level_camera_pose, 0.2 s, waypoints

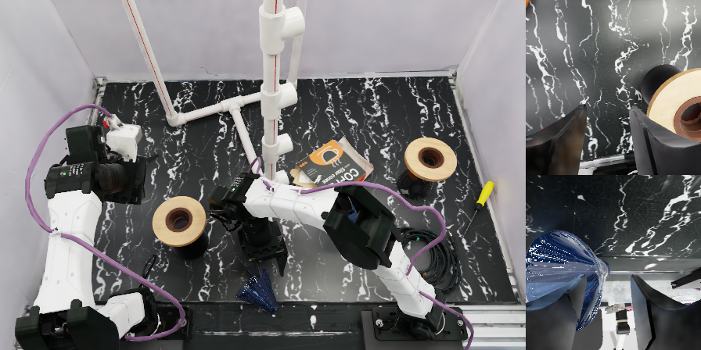R -4 923 281, 16 95 -27, 96 -9 26, 42. L -303 785 421, 10 83 54, 98 0 -17, 40. Camera 976, -2 86 50, 100 2 0
R499731320516595473596491526042 L424696355510583554598500483040

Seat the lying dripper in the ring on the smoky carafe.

R498731320513596475597494524042
